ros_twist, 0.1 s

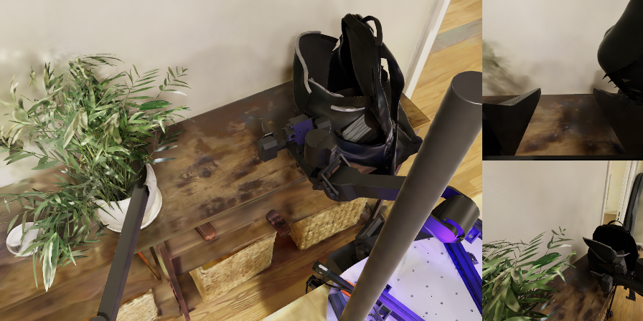R 361 48 210, 99 -9 -8, -9 -100 0, 85. Camera -234 492 1060, 51 -28 -81, -49 -87 -1

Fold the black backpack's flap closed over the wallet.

twist: {linear: {x: -0.030, y: -0.037, z: 0.076}, angular: {x: -0.02, y: -0.03, z: -0.12}}
gripper: {position: 0.086}
